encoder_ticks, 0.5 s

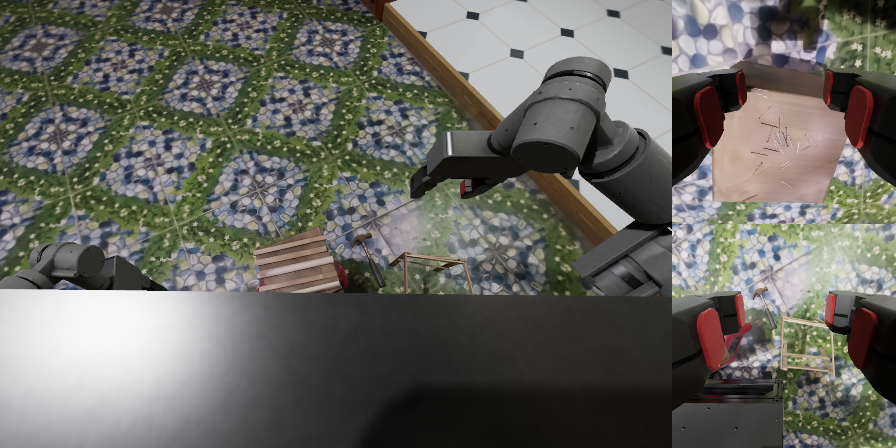R joints 146 -82 32 96 40 -109 -116, 560 -263 302, 28 0 -96, 0 -100 0, 106. L joints -83 -67 107 -72 -30 64 66, 306 538 -77, -10 -9 -99, -96 -27 12, 106. Torso joints 435. Base. Camera 137 -2 984, 43 0 -90, 1 -100 1
3715,1116,2417,3144,2501,803,724,106,1108,1289,3262,1234,1709,2776,2798,106,435,0,0,2048

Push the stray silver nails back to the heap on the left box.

3715,1116,2417,3144,2501,803,724,106,1100,1288,3265,1261,1706,2760,2811,105,435,0,0,2048
